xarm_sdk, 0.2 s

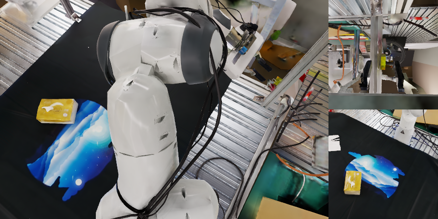R 583 -62 155, -4 -93 -37, 100 -5 1, 41. Camera 12 -28 859, 33 25 -91, 55 -83 -3
arm.set_servo_cartesian([583.2, -61.5, 155.5, 178.3, 68.1, 85.8])
arm.set_gripper_position(428)

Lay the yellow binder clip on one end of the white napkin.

arm.set_servo_cartesian([584.2, -63.7, 154.5, 180.1, 67.9, 87.1])
arm.set_gripper_position(423)
